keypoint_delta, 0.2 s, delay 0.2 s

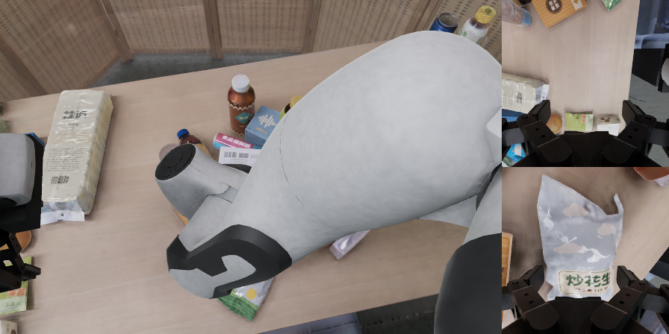R -3 737 156, 32 92 -23, 76 -40 -52, 85. L -286 446 124, -2 100 0, 22 1 -97, 85. Camera 770, 0 89 45, 100 0 0

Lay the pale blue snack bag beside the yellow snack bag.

R500502500498499504498502502
